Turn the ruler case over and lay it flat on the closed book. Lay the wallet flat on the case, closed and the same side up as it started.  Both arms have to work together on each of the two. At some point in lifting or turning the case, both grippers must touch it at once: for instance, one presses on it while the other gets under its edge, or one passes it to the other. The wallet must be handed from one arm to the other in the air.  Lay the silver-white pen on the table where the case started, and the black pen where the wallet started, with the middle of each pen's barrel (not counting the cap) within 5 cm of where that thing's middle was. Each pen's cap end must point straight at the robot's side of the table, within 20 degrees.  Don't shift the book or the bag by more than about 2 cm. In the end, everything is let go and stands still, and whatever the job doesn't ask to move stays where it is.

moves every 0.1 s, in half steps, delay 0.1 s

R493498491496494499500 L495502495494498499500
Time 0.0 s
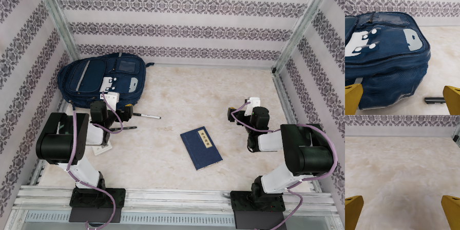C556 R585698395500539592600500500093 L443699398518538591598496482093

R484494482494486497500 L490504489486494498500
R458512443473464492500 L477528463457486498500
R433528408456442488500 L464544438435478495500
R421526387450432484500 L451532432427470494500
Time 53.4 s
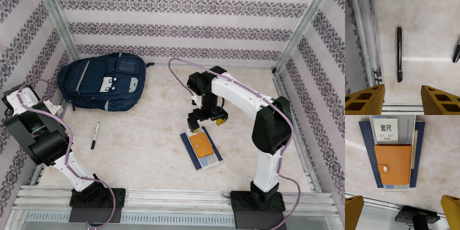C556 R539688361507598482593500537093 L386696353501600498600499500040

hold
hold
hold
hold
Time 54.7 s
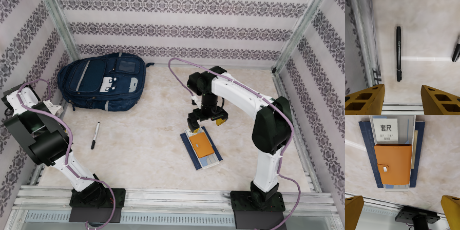C556 R539688361507598482593500537093 L386696353501600498600499500040

done
